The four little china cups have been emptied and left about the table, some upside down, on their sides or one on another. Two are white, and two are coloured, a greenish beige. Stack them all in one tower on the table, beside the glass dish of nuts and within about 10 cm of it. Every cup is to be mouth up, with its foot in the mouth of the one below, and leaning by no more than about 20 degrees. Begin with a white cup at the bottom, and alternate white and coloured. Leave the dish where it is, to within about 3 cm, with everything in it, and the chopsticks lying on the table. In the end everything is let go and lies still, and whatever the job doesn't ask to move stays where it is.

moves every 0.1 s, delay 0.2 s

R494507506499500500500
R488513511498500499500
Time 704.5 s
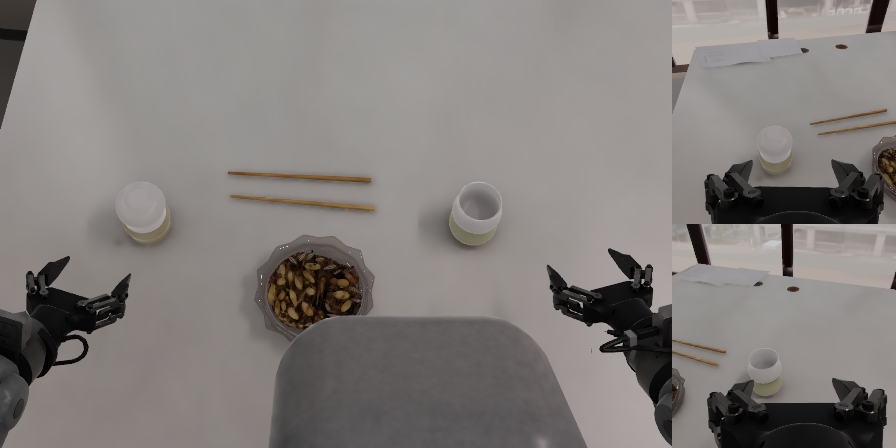C565 R580786368476555580596502527090e635708232 L419790368524557578595501470090e377741225

R477523520496499498500
R470529526494499498500
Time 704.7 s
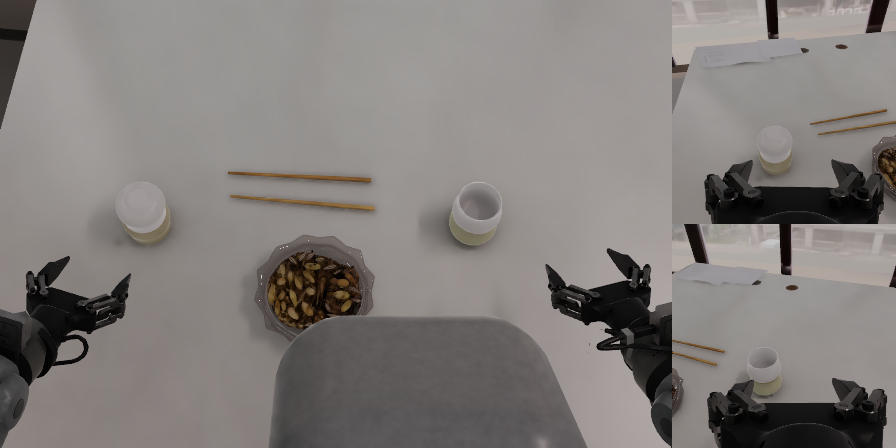C565 R579789370477556579597502526090e637707238 L419790368524557578595501470090e377741225

R464535531493498498500
R461537533493497497500
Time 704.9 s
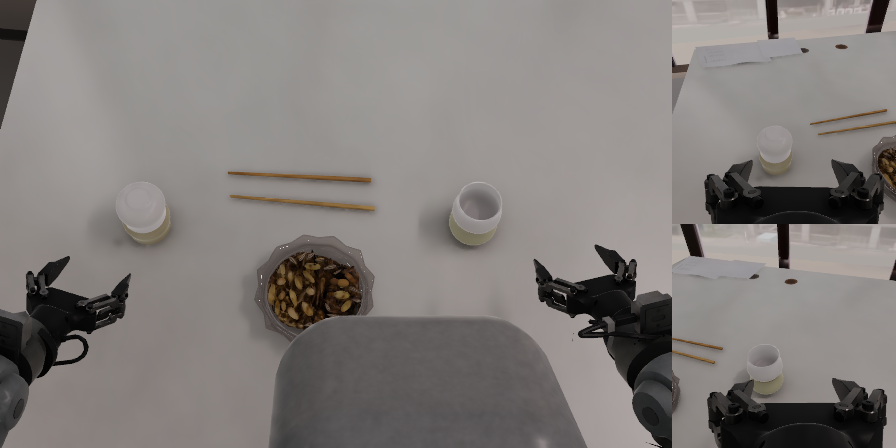C565 R576793373479559578597503524090e639706248 L419790368524557578595501470090e377741225

R464538532493496496500
R467537530494496497500
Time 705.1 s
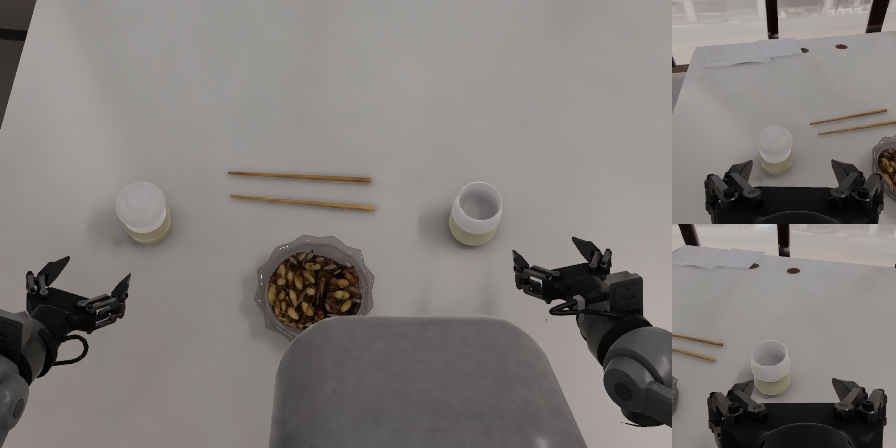C565 R570799379480562576597503523090e640703267 L419790368524557578595501470090e377741225

R476531526495498498500
R482526522496499498500
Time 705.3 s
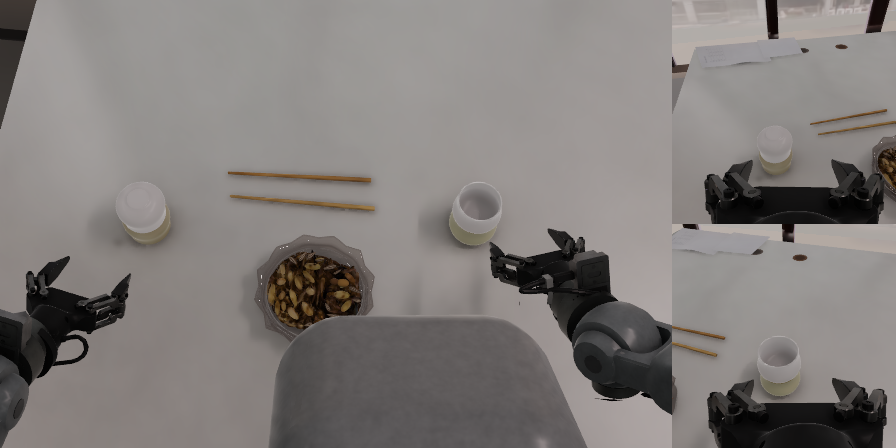C565 R562808387480567571597502525090e635701289 L419790368524557578595501470090e377741225

R489517516
R494511511499499499500
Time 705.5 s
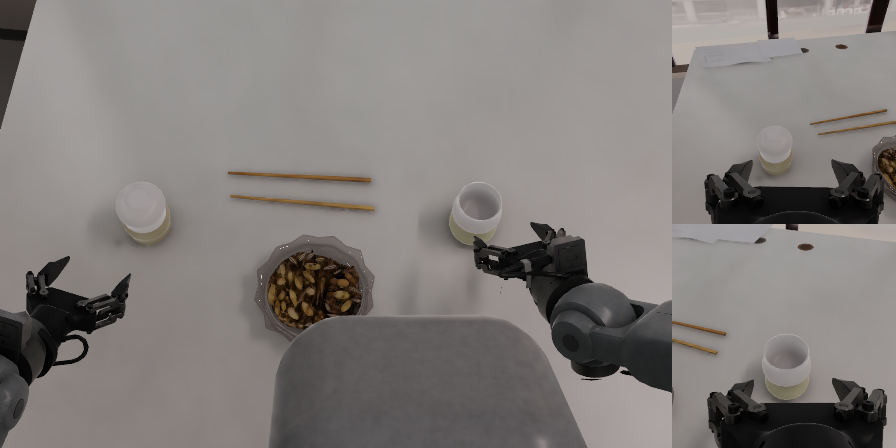C565 R559814391481570569597502525090e632702299 L419790368524557578595501470090e377741225

R498506504
R499502502
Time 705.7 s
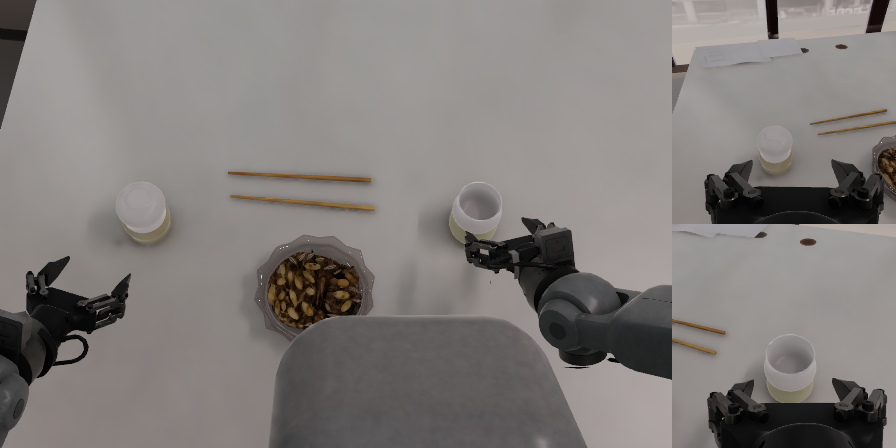C565 R558815393481570569597501526090e630702303 L419790368524557578595501470090e377741225

hold
hold
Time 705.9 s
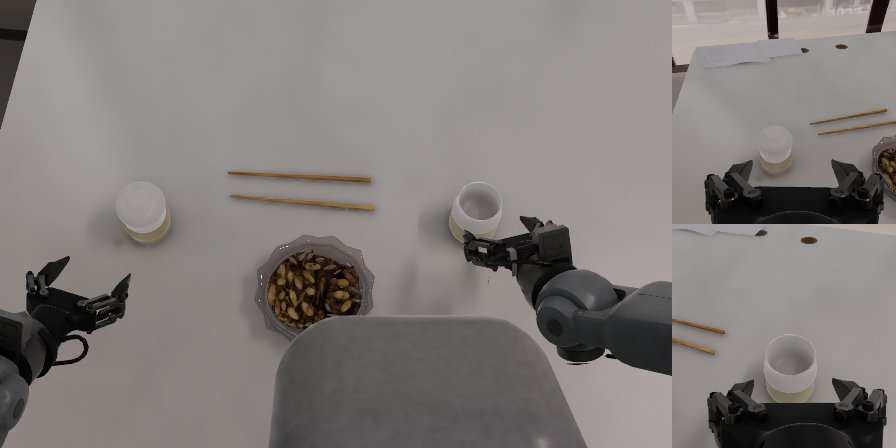C565 R558816394481570569597501526090e629703304 L419790368524557578595501470090e377741225

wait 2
R497511512
R493522524
R492526528
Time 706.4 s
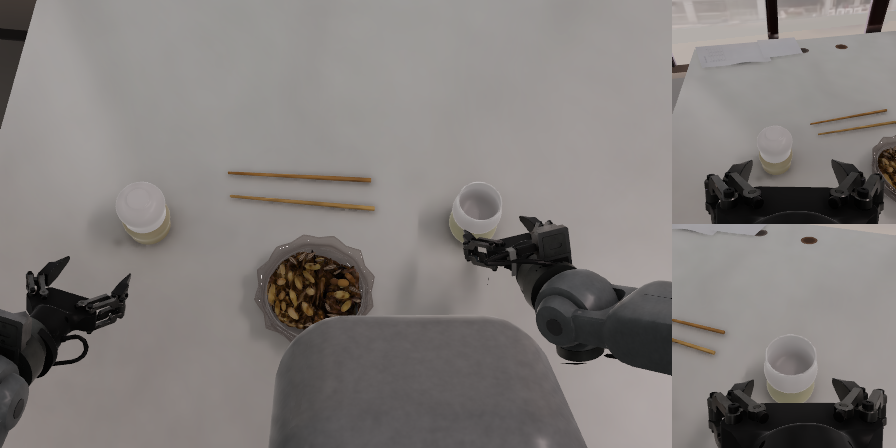C565 R557817395481570569597501526090e628703305 L419790368524557578595501470090e377741225

R491526524
R494521518
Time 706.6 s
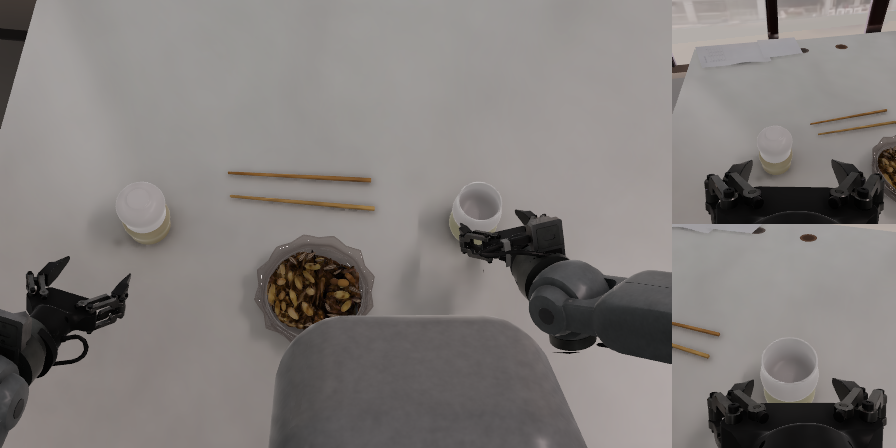C565 R556823401481570569597501526090e624706311 L419790368524557578595501470090e377741225

R495516514
R497509509
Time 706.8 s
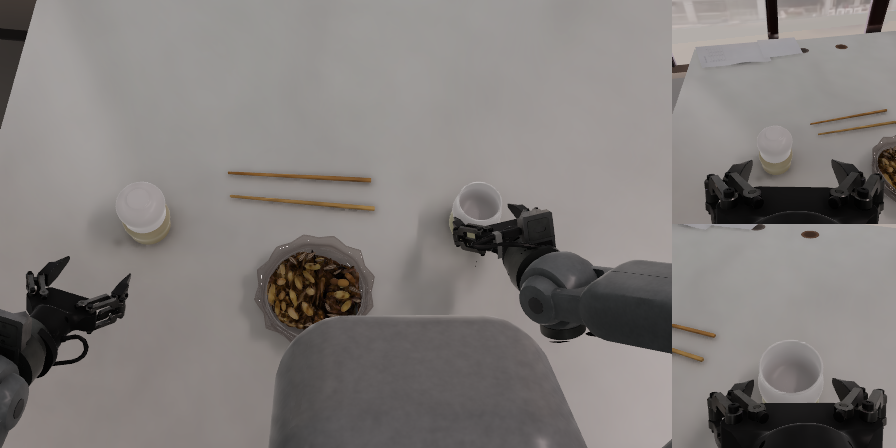C565 R555826404481570569597501526090e622708314 L419790368524557578595501470090e377741225

R497504505
R498501502500500499460
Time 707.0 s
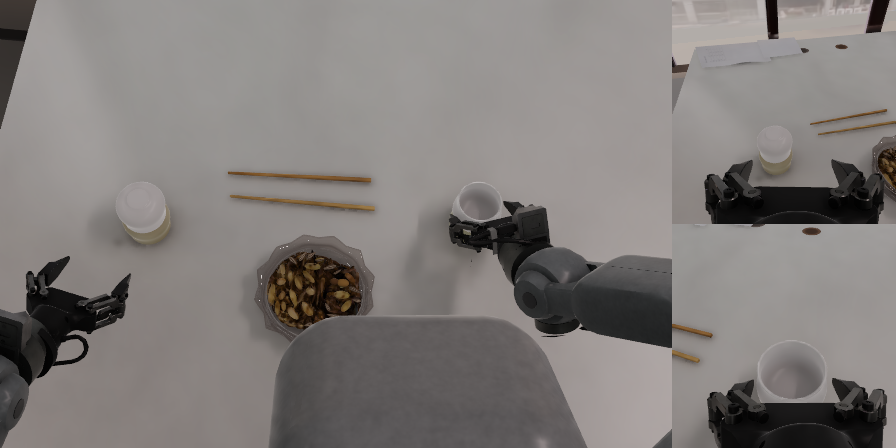C565 R554829407481570568597501526090e619709317 L419790368524557578595501470090e377741225

R499500501500500499460
R500500501500500500460
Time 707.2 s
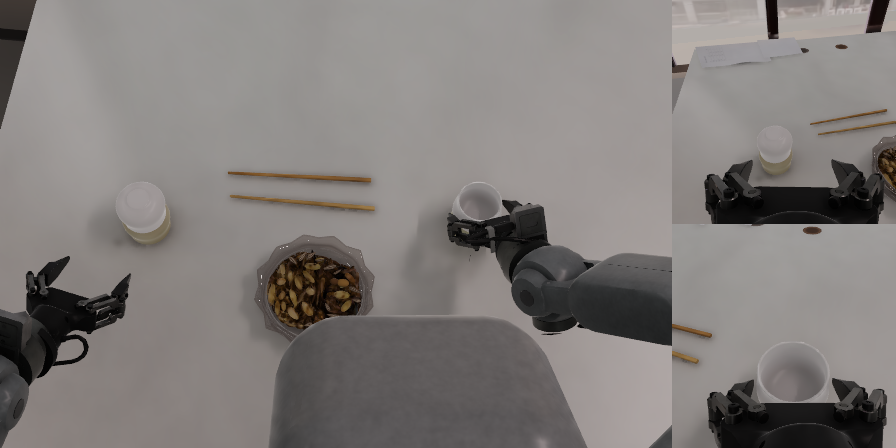C565 R554829407481570568597501526081e619710318 L419790368524557578595501470090e377741225

R500500500500500500460
R500500500500500500460
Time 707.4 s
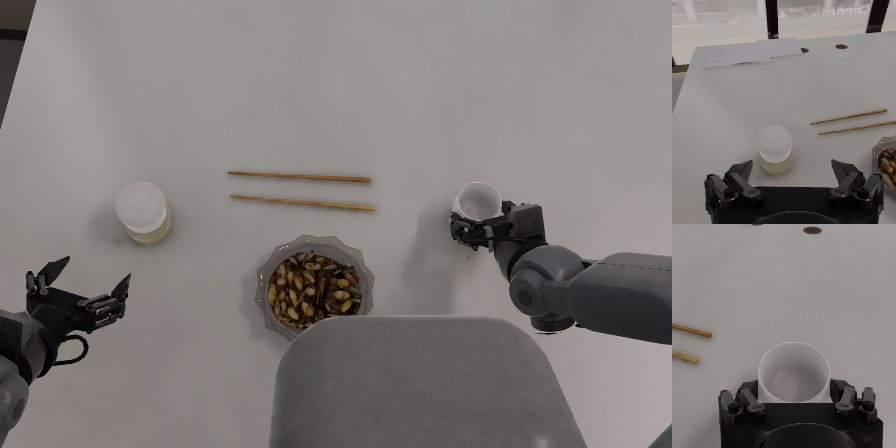C565 R554829407481571568597500526075e619710318 L419790368524557578595501470090e377741225

R500500500500500500460
R500488500
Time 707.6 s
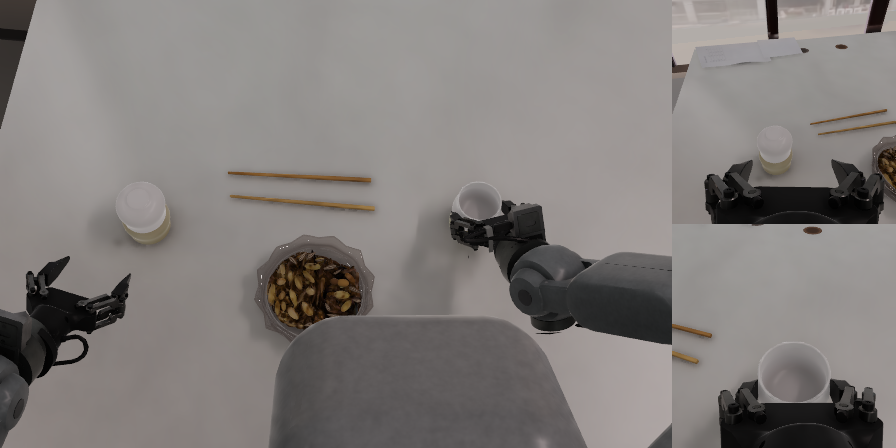C565 R554829407481571568597501526075e619710318 L419790368524557578595501470090e377741225

R500476500
R495469494
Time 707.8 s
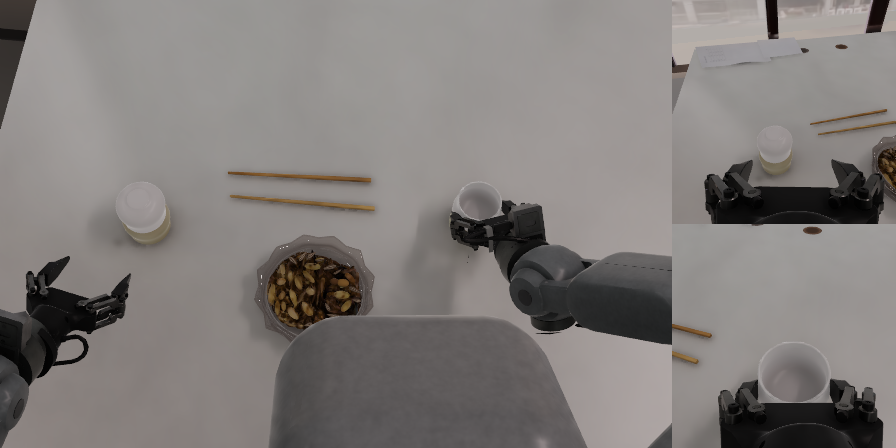C565 R554829407481571568597500526075e619709317 L419790368524557578595501470090e377741225

R490470488
R478486471
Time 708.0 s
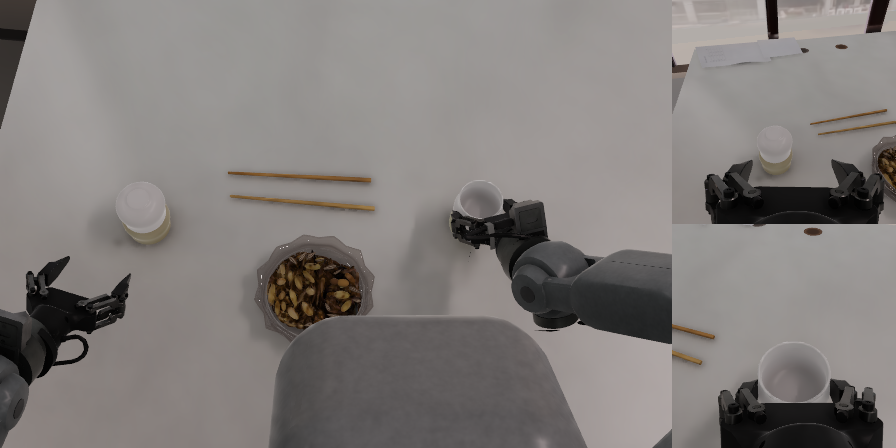C565 R554825406482571568597500526075e620707316 L419790368524557578595501470090e377741225

R471498460
R466512451
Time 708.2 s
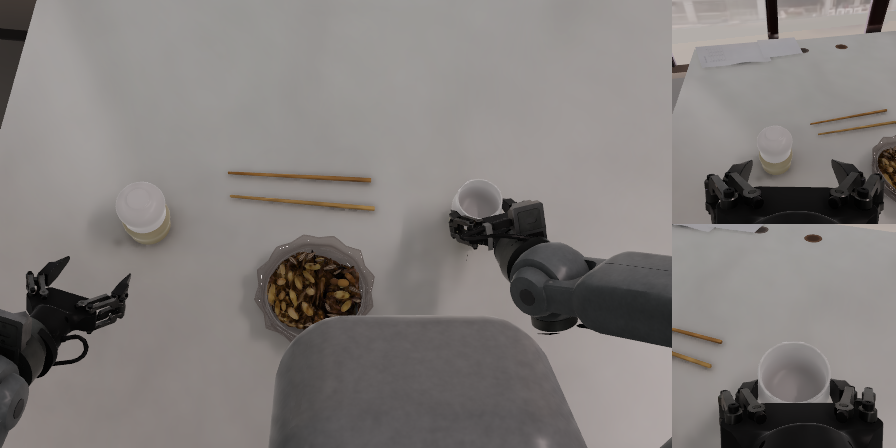C565 R551819402482570569597500525075e622706314 L419790368524557578595501470090e377741225

R466521450
R469526456
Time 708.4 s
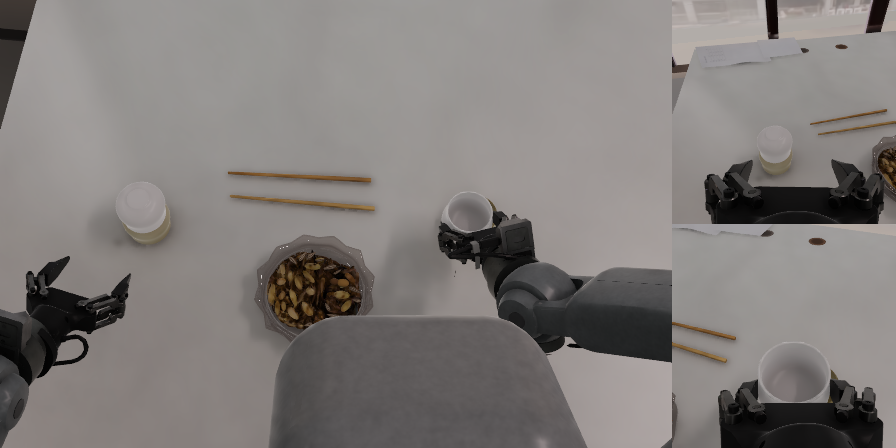C565 R546820396482570569597500525075e622707315 L419790368524557578595501470090e377741225

R472528460
R480528471
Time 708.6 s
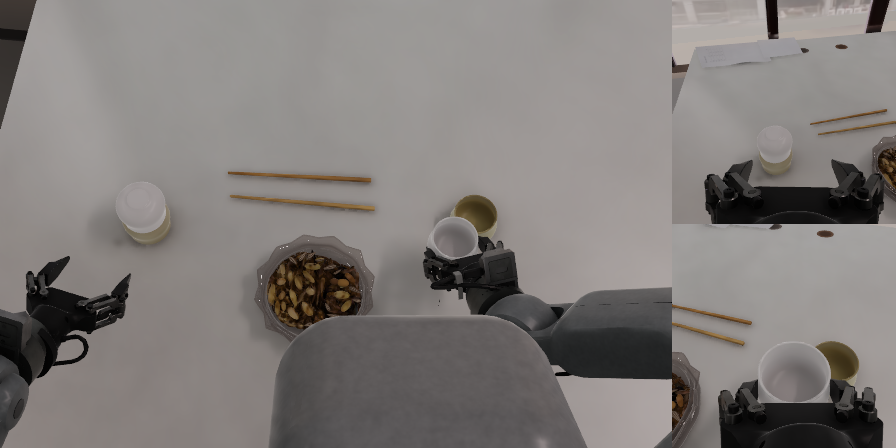C565 R540825385482570569597500525075e619711317 L419790368524557578595501470090e377741225

R485527478
R493520489
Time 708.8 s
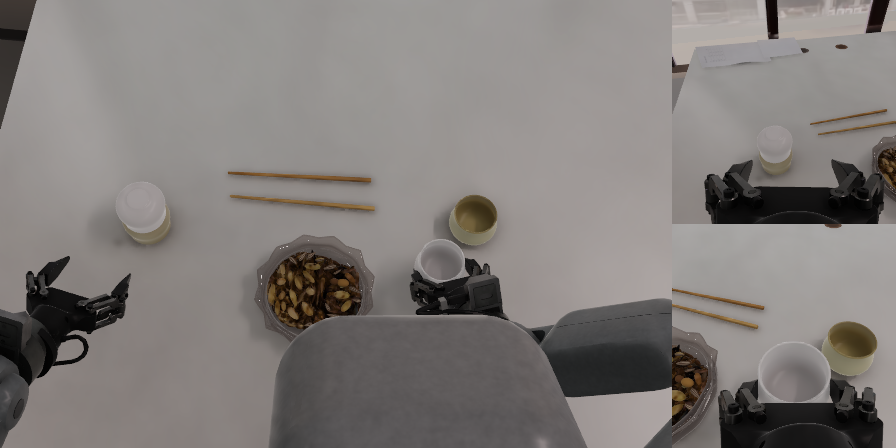C565 R536829380482570569597500525075e617715319 L419790368524557578595501470090e377741225

R496515494
R499507499
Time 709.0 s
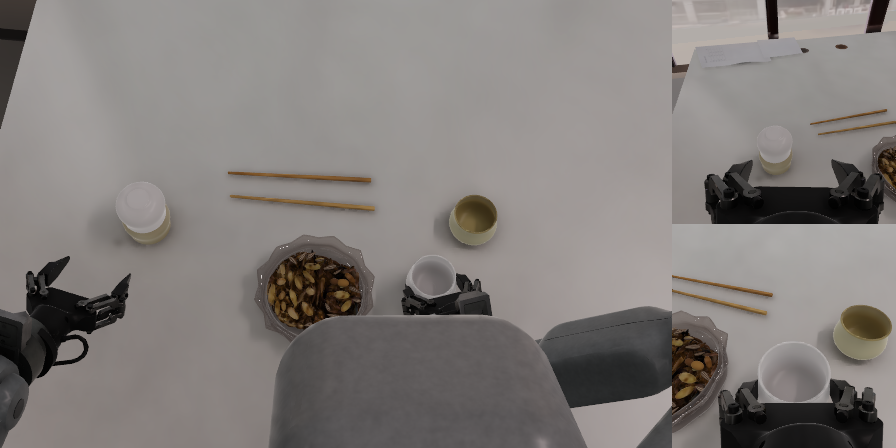C565 R534833377481570568597501526075e614718321 L419790368524557578595501470090e377741225

R499502500
hold
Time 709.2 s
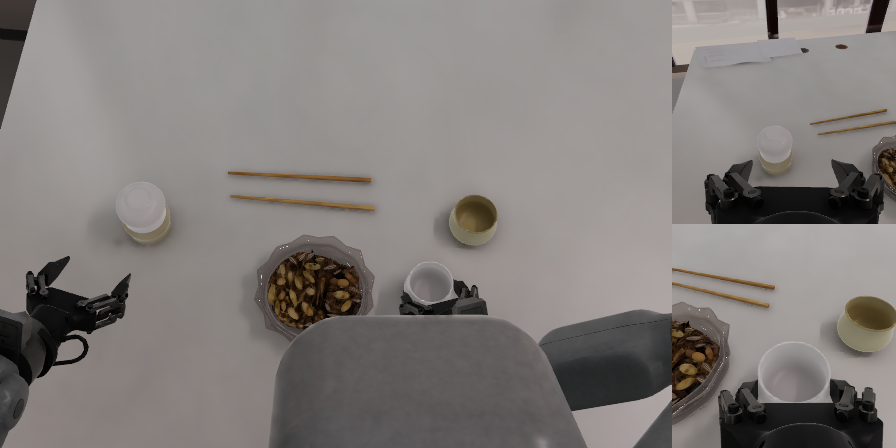C565 R534836376481571568597501526075e613720321 L419790368524557578595501470090e377741225

hold
R500506500
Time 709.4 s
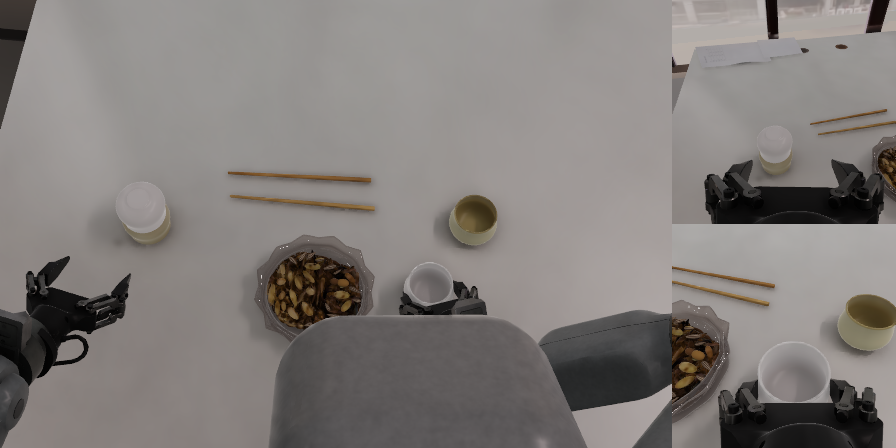C565 R534836376481571568597501526075e613720322 L419790368524557578595501470090e377741225

R500512500499500500490
R500513499
R500509500
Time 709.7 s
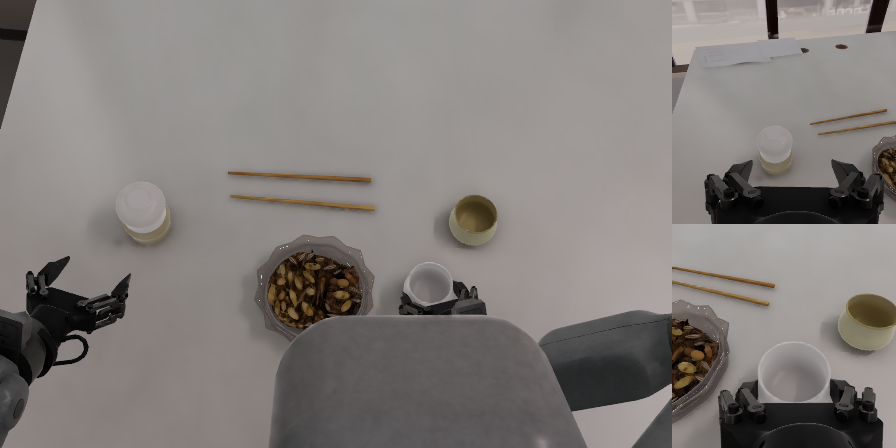C565 R534838376481571568597501526075e613721322 L419790368524557578595501470090e377741225

R499506501
R499504501
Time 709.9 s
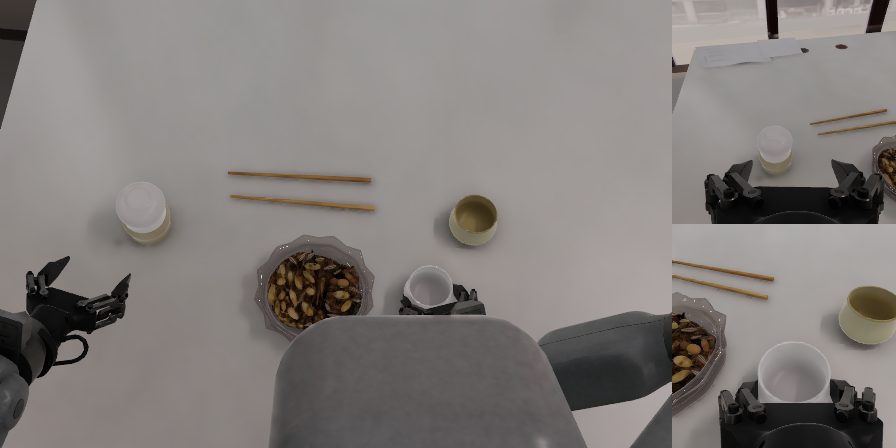C565 R534840376482571567597501526075e612722322 L419790368524557578595501470090e377741225

R499502501500500500515
R500501500500500500515
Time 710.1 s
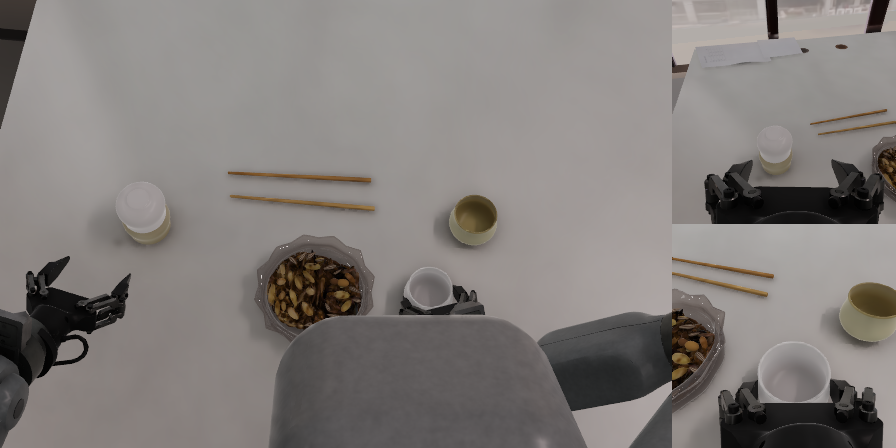C565 R534841376482571568597501526075e612722322 L419790368524557578595501470090e377741225

R500501499500500500513
R500501499499500500505
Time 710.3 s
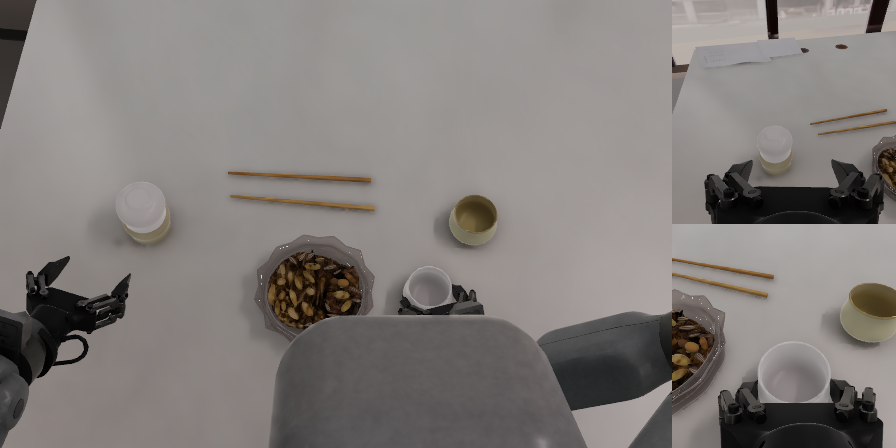C565 R534841376482571568597501526080e611723322 L419790368524557578595501470090e377741225

hold
hold
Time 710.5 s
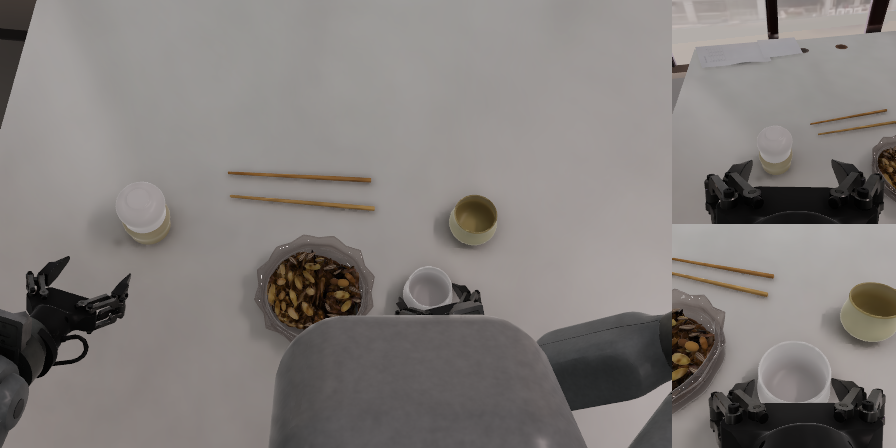C565 R534841376482572567597501526088e611723322 L419790368524557578595501470090e377741225

hold
R502488494
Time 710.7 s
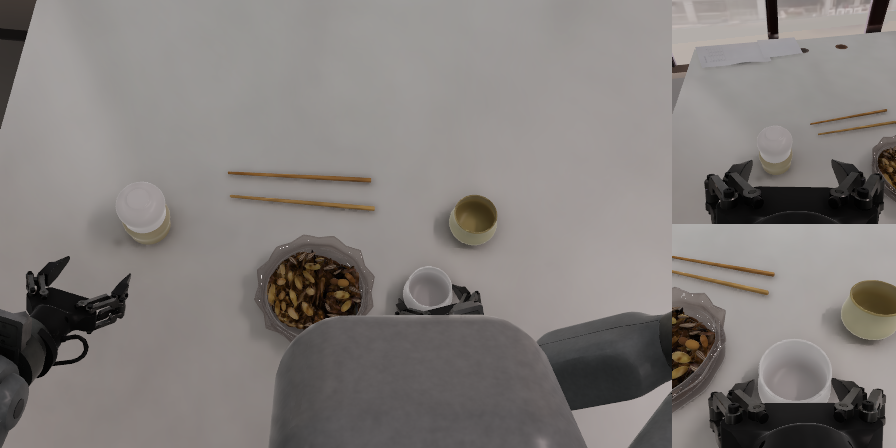C565 R534841376482572567597501526089e612722322 L419790368524557578595501470090e377741225

R504477486
R505467479
R507464475
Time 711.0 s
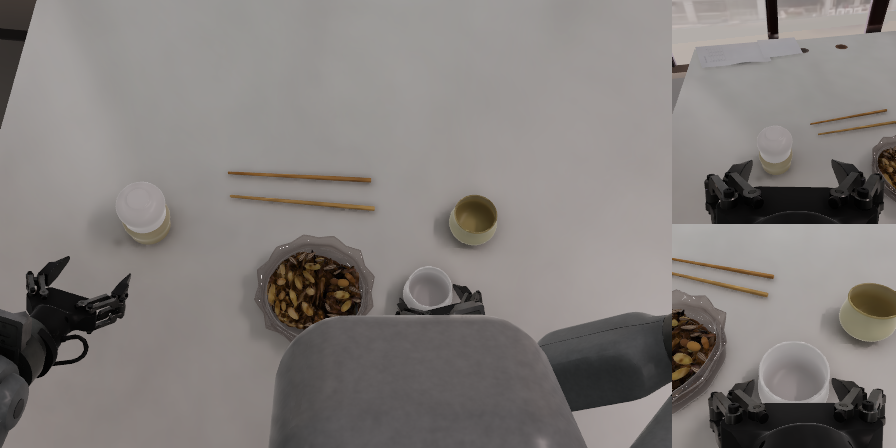C565 R534838375482572567597501526089e613721321 L419790368524557578595501470090e377741225

R515467488
R523472500
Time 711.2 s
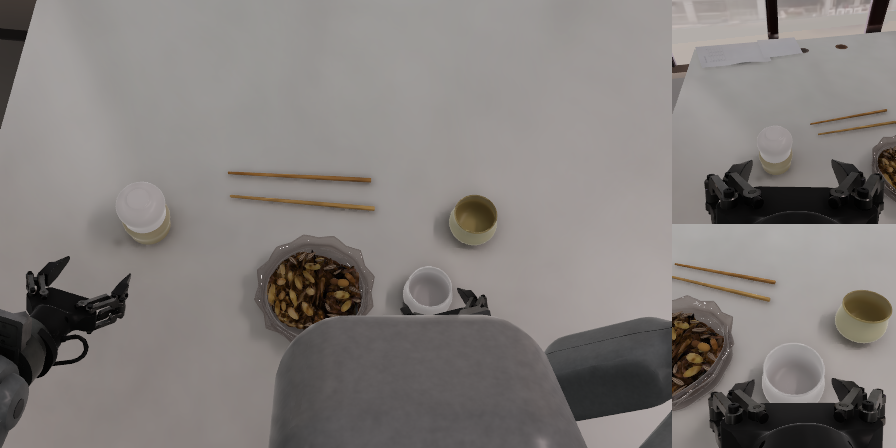C565 R535832370482572567597500526089e617718319 L419790368524557578595501470090e377741225

R537481525502501500500
R544490541
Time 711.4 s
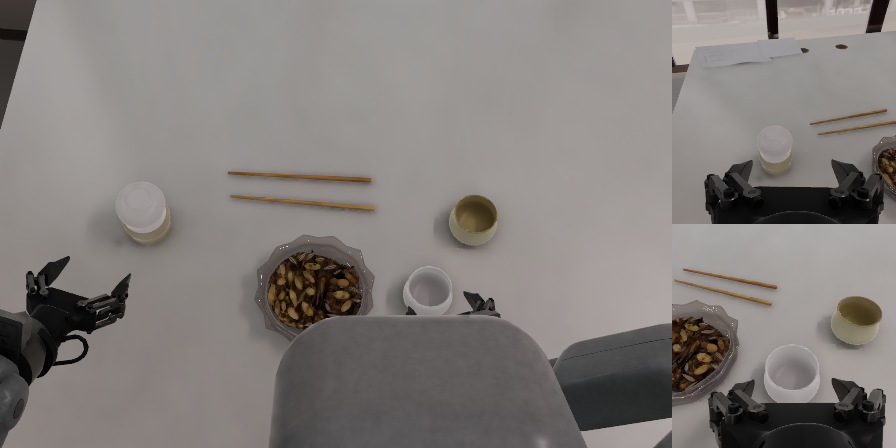C565 R537826368481572567596501527089e621713314 L419790368524557578595501470090e377741225

R547499549502502499500
R541503548
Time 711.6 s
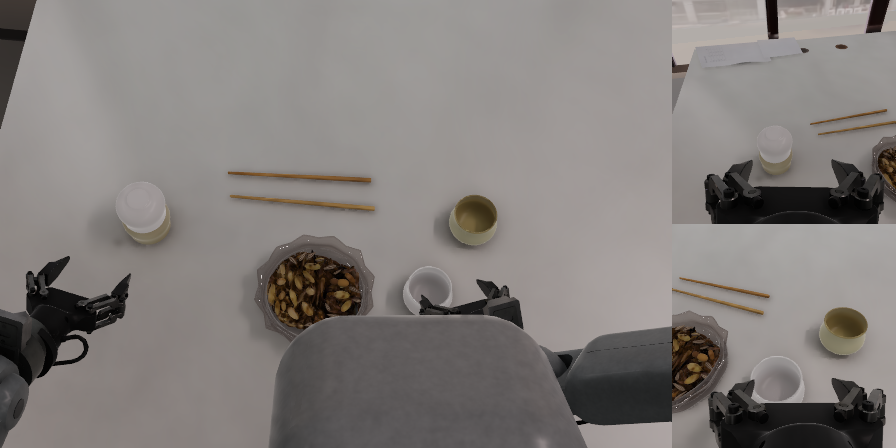C565 R543823373479572567596502528089e625709309 L419790368524557578595501470090e377741225

R527508539
R518510533
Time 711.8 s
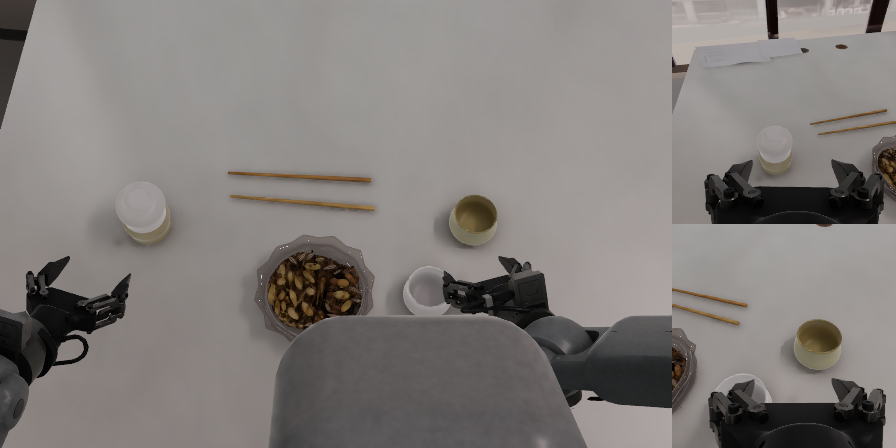C565 R551824382480571567596501527089e627707306 L419790368524557578595501470090e377741225

R506510521
R502510512
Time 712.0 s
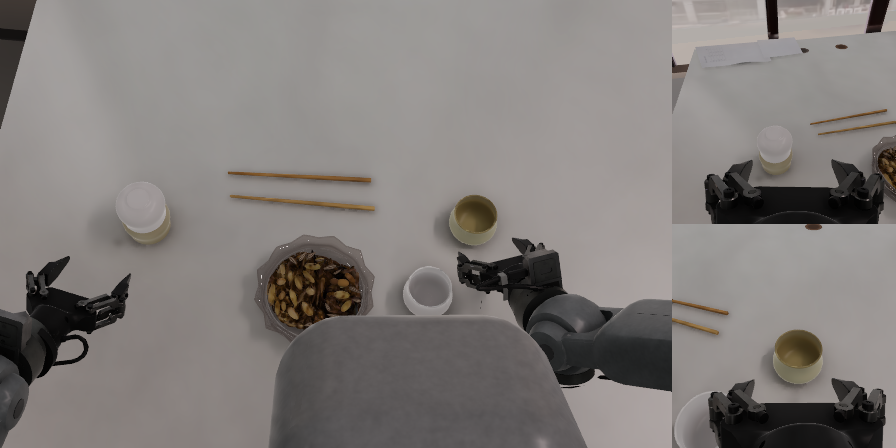C565 R556825390481570568596501526089e627707307 L419790368524557578595501470090e377741225

R499506504
R499503501
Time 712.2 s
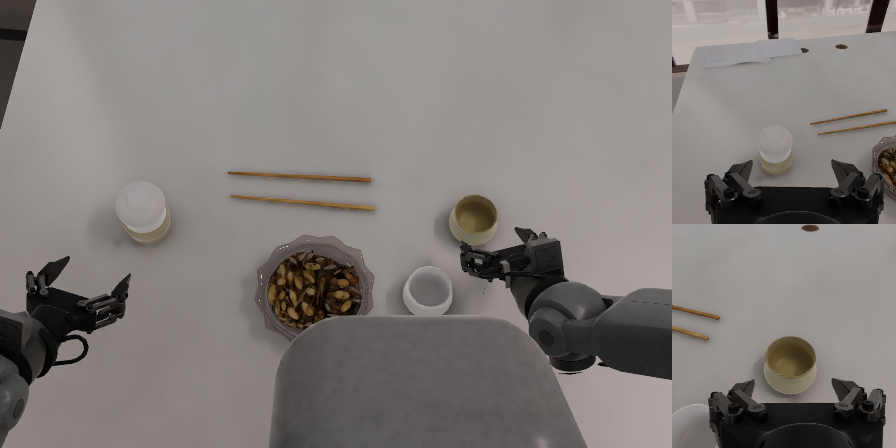C565 R557827394481570568596500526089e626708309 L419790368524557578595501470090e377741225

hold
hold
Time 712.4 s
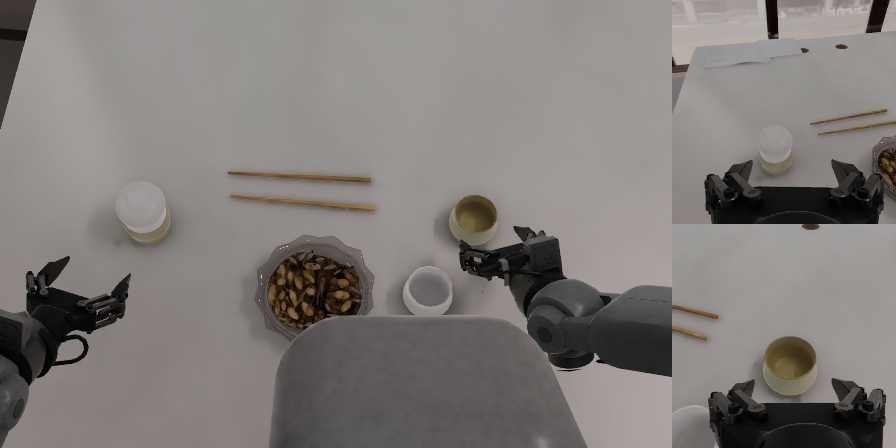C565 R557828395481571568596500526089e625708310 L419790368524557578595501470090e377741225

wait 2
R497511510
R494522522
R493527526 Le488481505
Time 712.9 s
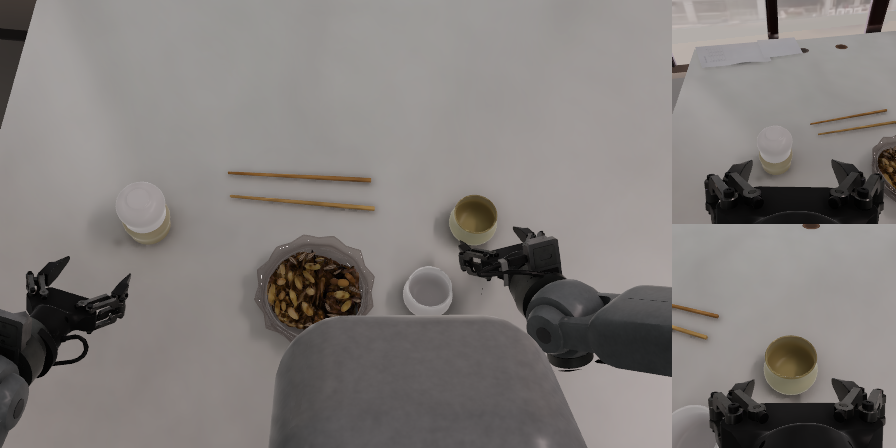C565 R557829396481571568597501526089e624709311 L419790368524557578595501470090e377741225

R492526523 Le484475507
R493521517 L499502499
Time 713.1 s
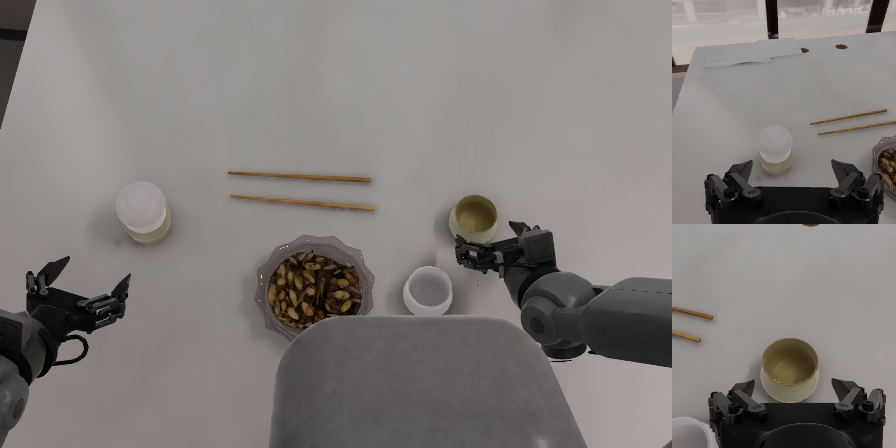C565 R556833400481571568597501526089e621711314 L420790368524557579595501470090e376739225

R494516514
R496510508 Le488480507
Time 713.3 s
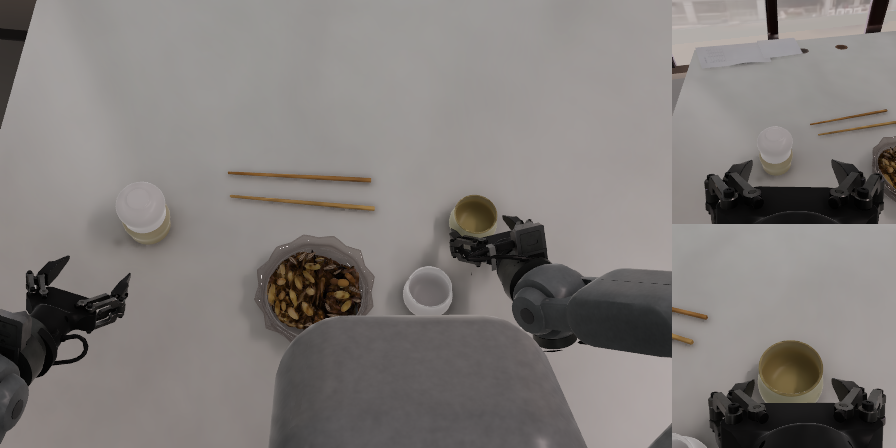C565 R555837404481571568597501526089e618714318 L419790368524557578595501470090e374736226

R498505504 Le485475509
R499502501500500500460
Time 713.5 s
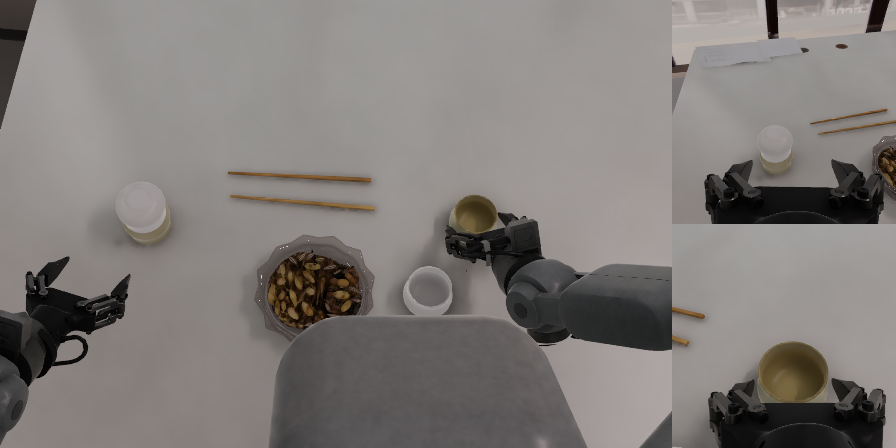C565 R554840407481571568596500526089e615716320 L419790368524557579595501470090e373734227

R500501501500500500460
R500501500500500500460
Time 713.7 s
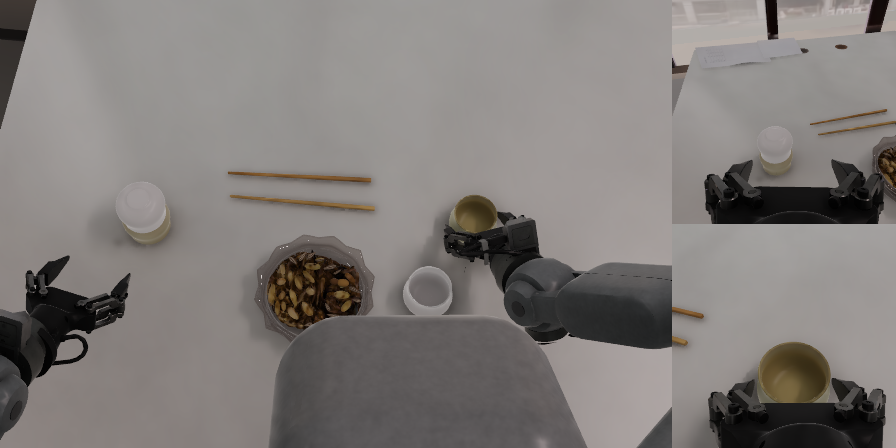C565 R554841408481571568596500526080e615717321 L419790368524557578595501470090e371731227

R500500500500500500460
R500500499500500500460
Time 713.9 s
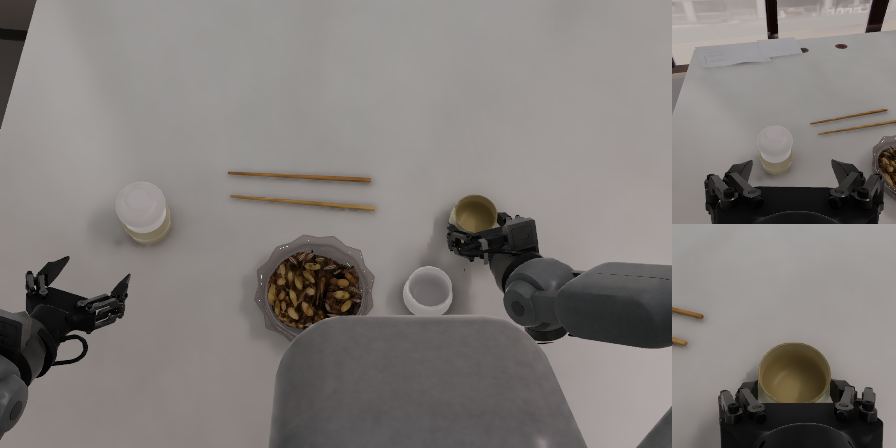C565 R554841408481571568596500526075e615717321 L419790368524557578595501470090e371731228

R500501499500500500460
R500489499 L500505505
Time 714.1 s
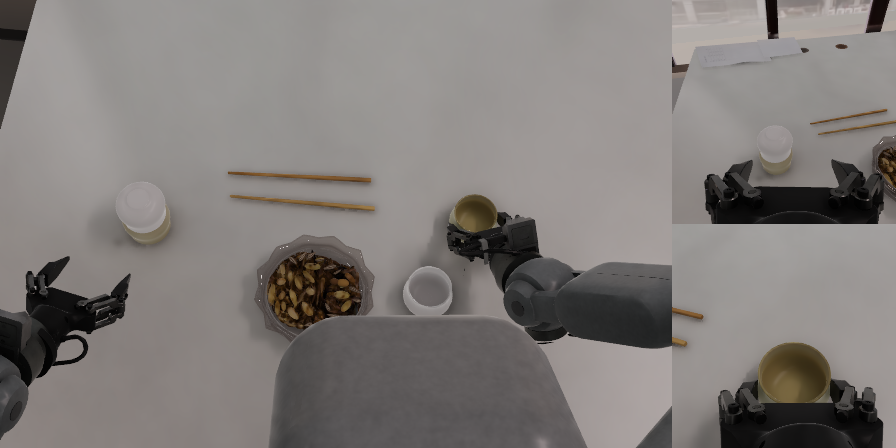C565 R554841408481570568596500526075e615717321 L419790368524557578595501470090e371730228

R500476499 L500511509
R496466496501493500490 L498519516502499500500
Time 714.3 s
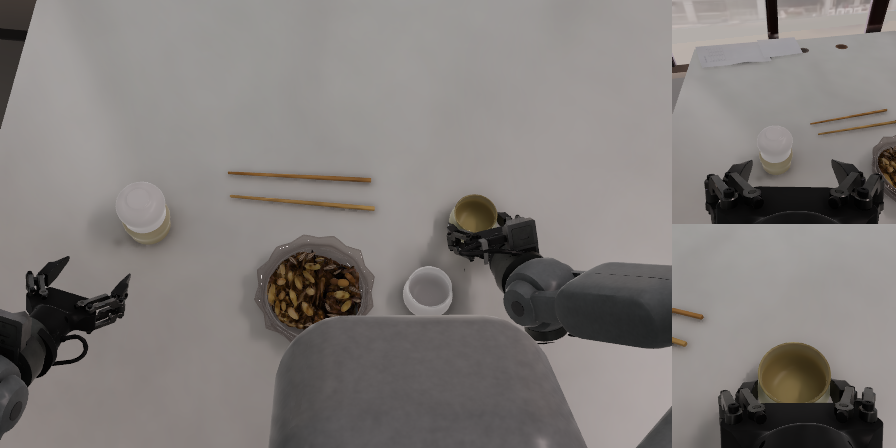C565 R554841407481571568596500526075e615716320 L419791368524557578595501470090e370730229

R493463493501486500490 L498525521e488493531
R487466478500480500490 L497531524501499499500e488495538
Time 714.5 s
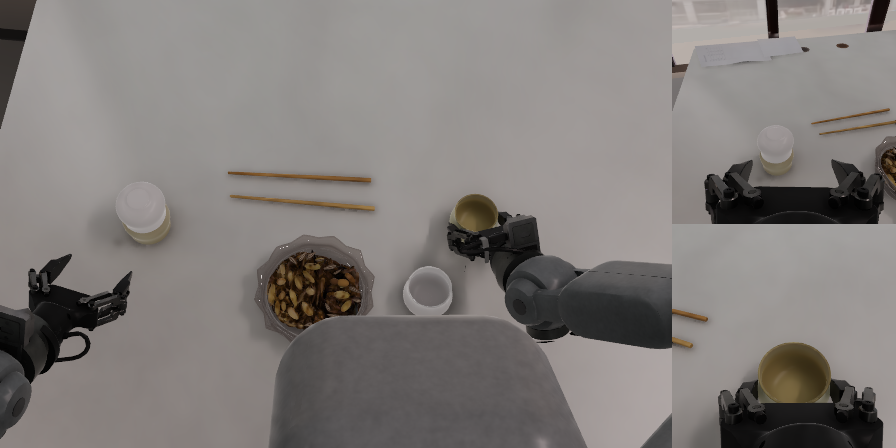C565 R552834406478571567595500531075e618713318 L419794372524556580596501471090e368729233

R480466468501477500490 L496532526502499499500
R475473459501475501490 L496534528
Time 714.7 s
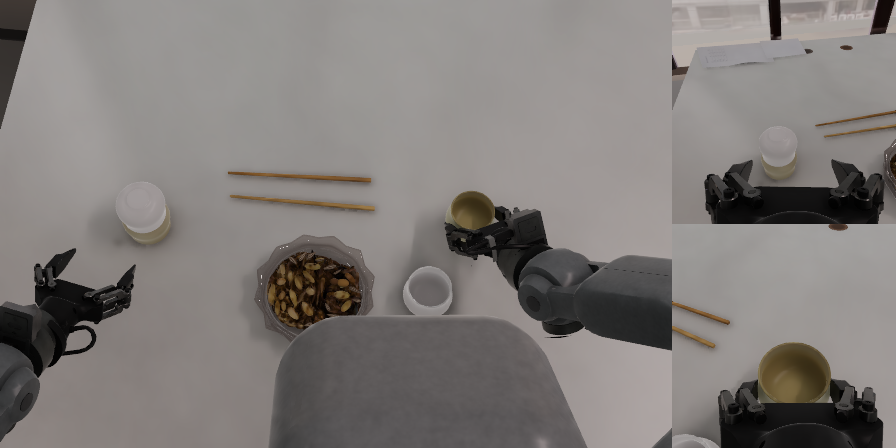C565 R550830403471571564591501540075e621709315 L419798375524555580596501471090e367729238

R473479457500475501490 L498533529502499500500
R476488459500478500490 L500528529
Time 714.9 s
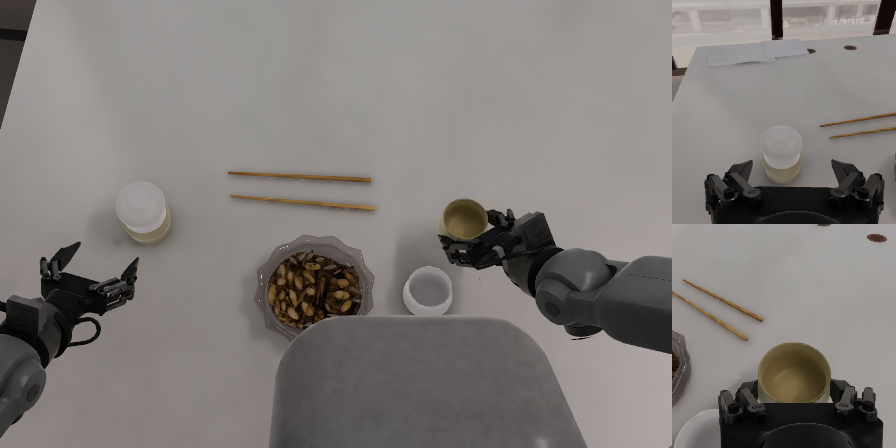C565 R543823393457570556580501560075e625704310 L418806382523554581596501472090e367733245

R476492462501479500490 L501526527502499499500
R481503470500483500490 L501518524
